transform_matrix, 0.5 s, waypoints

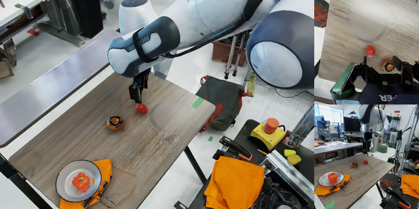R 670 -74 123, -1 0 -100, -41 91 1, 69. Camera 233 384 830, 40 -50 -77, -78 -63 0
matrix: -0.913 -0.408 -0.012 0.670 -0.408 0.913 0.003 -0.074 0.010 0.008 -1.000 0.123; gripper: 0.069

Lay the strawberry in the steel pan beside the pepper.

matrix: -0.919 -0.395 0.001 0.685 -0.395 0.919 -0.005 -0.085 0.000 -0.005 -1.000 0.094; gripper: 0.068
